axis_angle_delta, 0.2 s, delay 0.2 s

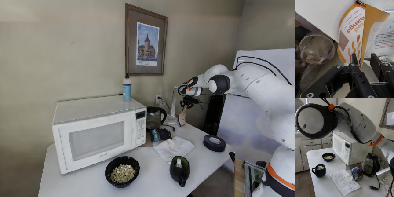R 577 -606 162, 21 -14 -97, 91 40 14, 29. Camera 210 545 606, 57 -77 -29, -80 -60 4

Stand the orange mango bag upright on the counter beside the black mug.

position: -1.4 2.0 5.2; rotation: 0.32 0.34 0.89 0.7; gripper: 0.0
